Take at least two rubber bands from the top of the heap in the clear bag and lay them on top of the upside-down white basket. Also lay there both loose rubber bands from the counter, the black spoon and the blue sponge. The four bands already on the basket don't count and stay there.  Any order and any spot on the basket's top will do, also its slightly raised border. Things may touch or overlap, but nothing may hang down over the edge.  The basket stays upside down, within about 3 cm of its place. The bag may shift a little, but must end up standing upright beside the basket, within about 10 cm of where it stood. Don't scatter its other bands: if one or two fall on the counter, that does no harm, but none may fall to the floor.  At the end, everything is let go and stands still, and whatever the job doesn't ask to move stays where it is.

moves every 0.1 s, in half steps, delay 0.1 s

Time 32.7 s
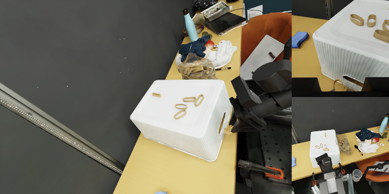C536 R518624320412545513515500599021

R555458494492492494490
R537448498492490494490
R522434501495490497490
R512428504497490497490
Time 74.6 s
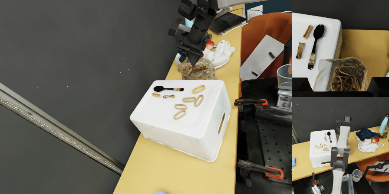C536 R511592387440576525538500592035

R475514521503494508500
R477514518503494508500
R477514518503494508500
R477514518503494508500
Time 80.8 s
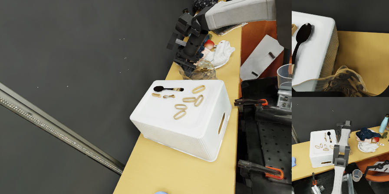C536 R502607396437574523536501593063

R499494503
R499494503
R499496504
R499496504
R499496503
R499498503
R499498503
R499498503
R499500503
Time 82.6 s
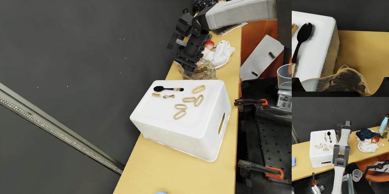C536 R503608395437574523536502593047

R496492506504498501460
R496492506
R498492507
R498494507
R497494505
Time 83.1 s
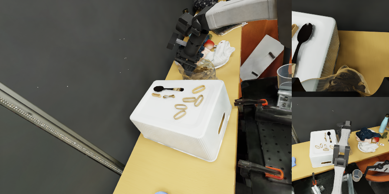C536 R503607395437574523536502593047

R497494505
R497496505
R497498505
R497500505
R498500507
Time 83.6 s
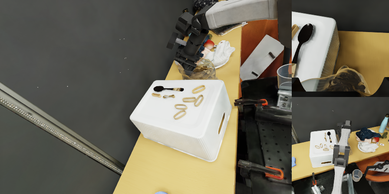C536 R503607395437574523536502593047

R497500505
R497500505
R499504503
R499504503
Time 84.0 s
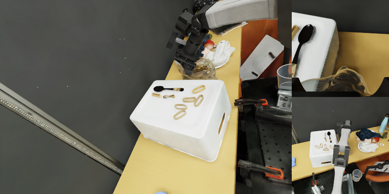C536 R502606396436574523535501594047

R499504503
R499504503
R499504503
R505482496
R510460492
R518436477
R525424460
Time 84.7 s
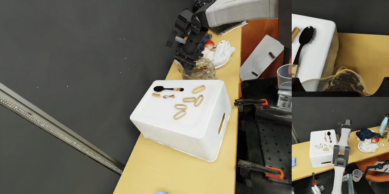C536 R502603396436573524535500594047

R530428437
R535416421
R526412407
R514418396
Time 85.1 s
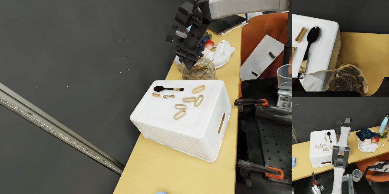C536 R506597391437574524536500593047

R500438392
R494456394
R488470401497504503490
R487472405499506504490
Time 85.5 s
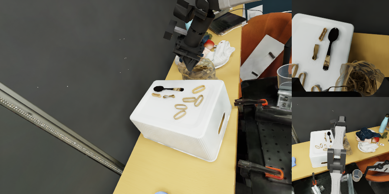C536 R505589375438575522533500594047

R484472408500506506490
R481468411503508508490
R479470412503508508490
R479476412503508508490
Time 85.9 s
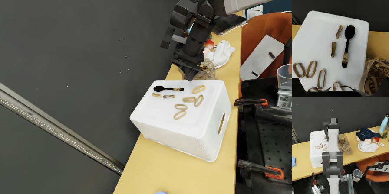C536 R502589361438576522533500594047

R480484414501508508490
R480490416501508508490
R483496417501508508490
R482500420501508508490
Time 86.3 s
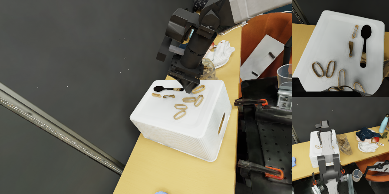C536 R497591346438576522532499595047

R483508423501508508490
R483514430501508508490
R491504454501508508490
R493508466501508508490
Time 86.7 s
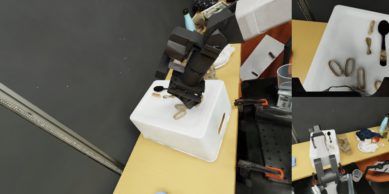C536 R493596334439576521532499595047

R494506477501508510490
R496512476501508510490
R497508473499506509490
R495500478499504511490
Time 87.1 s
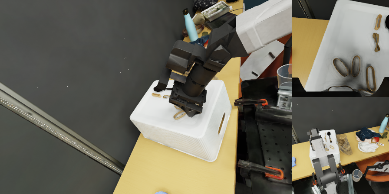C536 R492602331440576523534498594047

R496494487499504511490
R499494492501504510490
R501496489501502508490
R502500487498502507490
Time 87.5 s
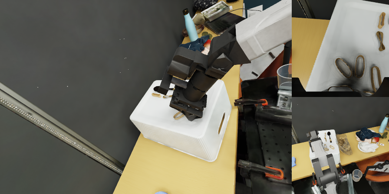C536 R491605330439575524535498594047

R502500487498502507490
R502498487498502507490
R502496487497502505490
R503490489
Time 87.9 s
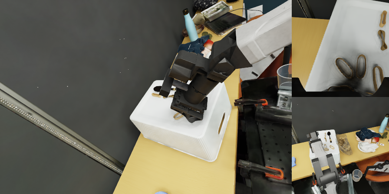C536 R491607330438575525535498594047

R503490489
R504490488
R505490490
R505490490
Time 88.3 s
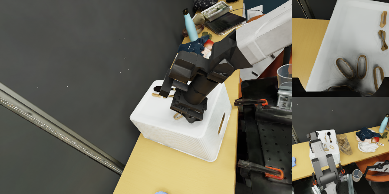C536 R490607329438574524535499593047

R506490492
R503488495
R503494497
hold
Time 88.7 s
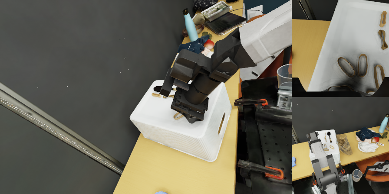C536 R491605328437574524536500593047

hold
hold
hold
hold
R500500500500498500528
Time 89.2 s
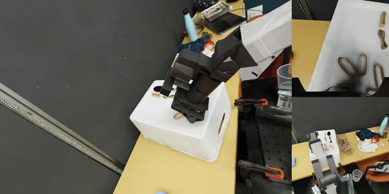C536 R491605328437574524536500593047

R500500500500498500528
R500500500500498500527
R500500500502500499507
hold
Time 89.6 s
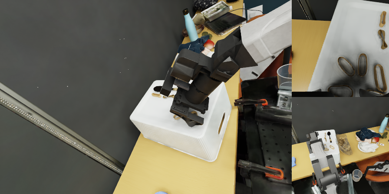C536 R491605328437574524536500593075

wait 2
R502478499
R501454497
R495434485
R485414473
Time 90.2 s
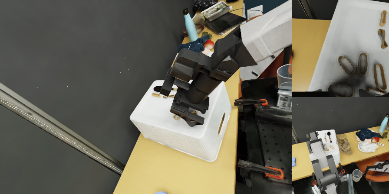C536 R491604328437574524536500593074

R474430454503502501500
R471458438500506500500
R471488432499510496500
R469508432497512492500
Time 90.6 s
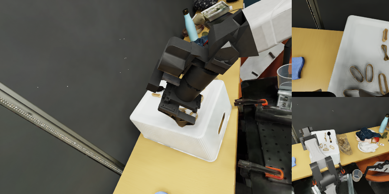C536 R485592319433570524533499594074

R465520438500516494500
R462526443500516494500
R462532443501518496500
R458532444499518498500
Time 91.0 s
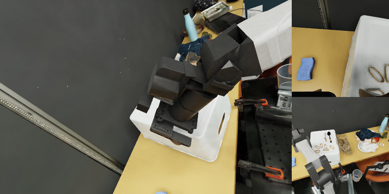C536 R480593306434571526535499594074

R458536449499518498500
R456542449498518501500
R453550454498518501500
R454556456498518501500
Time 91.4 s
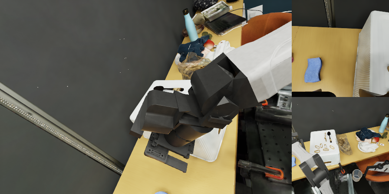C536 R474598295436572528539498592074

R449560460499518503500
R449560462497518503500
R449562462497518505500
R449562460496518506500
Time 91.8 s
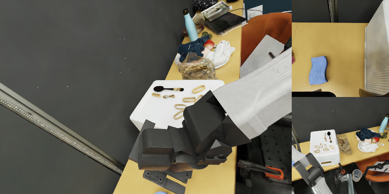C536 R469608287439573531543498590074

R450562458496518508500
R451562455496518508500
R454558458496516508500
R458552463496514508500
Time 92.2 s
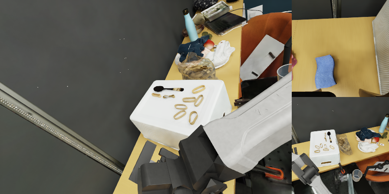C536 R464618280440573533548500588074

R463544472498514507500
R470528485498512507500
R473524488500510506500
R475524489500508506500
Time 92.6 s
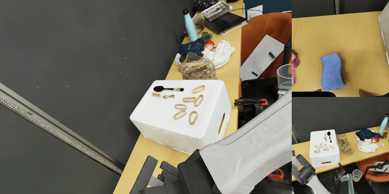C536 R461624275440572535551501586074

R475526487499508504500
R478530486499506504500
R479530488499506503500
R482528491499506503500
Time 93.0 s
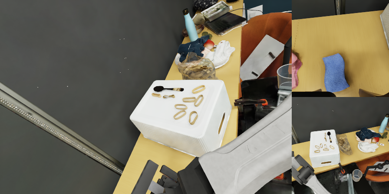C536 R459626273439571535553503585074

R482528491501506502500
R482528491501506502500
R483522493501506502500
R484518495
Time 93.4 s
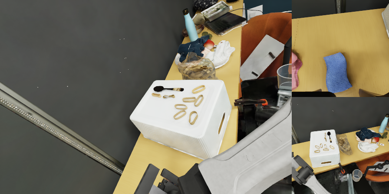C536 R458628271440571536553503584074

R487514500
R488514502
R490516501
R490516501
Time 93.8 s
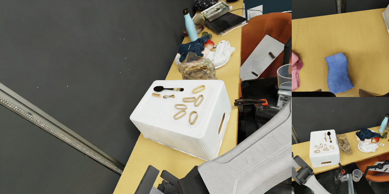C536 R457628271439571536554504584074

R492514501
R496510501
hold
hold
